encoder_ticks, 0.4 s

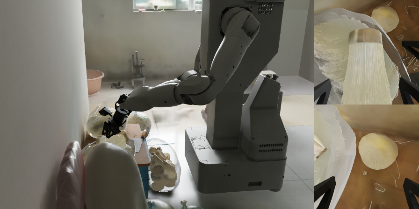R joints -17 -3 23 61 -18 -30 8, 690 16 89, 62 44 -65, 39 -89 -23, 89. L joints 45 42 -72 -82 80 43 -19, 650 169 172, 40 -23 -89, -39 -92 6, 89. Camera 552 1806 921, -8 -94 -34, -100 9 0
1850,2016,2307,2743,1845,1711,2135,89,2562,2531,1233,1110,2961,2537,1834,89

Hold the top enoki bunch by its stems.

1819,2027,2311,2645,1848,1771,2148,89,2576,2481,1216,1195,2968,2572,1850,89
